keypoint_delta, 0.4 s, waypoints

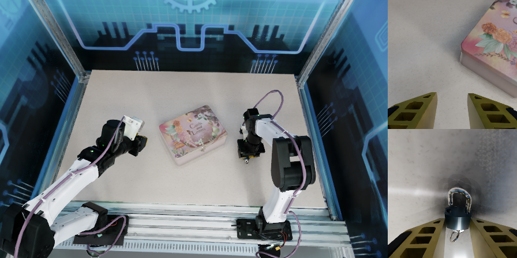R 229 945 406, -3 100 -9, 100 4 7, 23. L -209 817 432, 33 68 65, 89 0 -45, 31. Camera 965, 0 87 50, 100 0 0

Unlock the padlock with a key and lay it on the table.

R500502507513499485491498483 L500501499503500498495500503
